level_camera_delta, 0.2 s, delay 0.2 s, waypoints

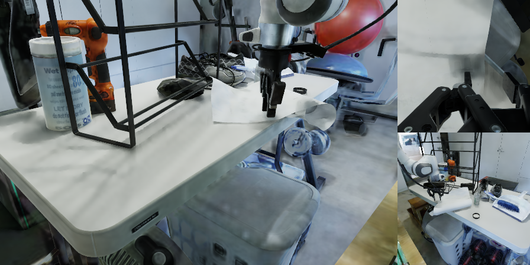R 190 243 674, 2 100 0, 4 0 -100, 45. Camera 280, 0 42 91, 100 -1 0

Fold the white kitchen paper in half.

R494501500500500502501
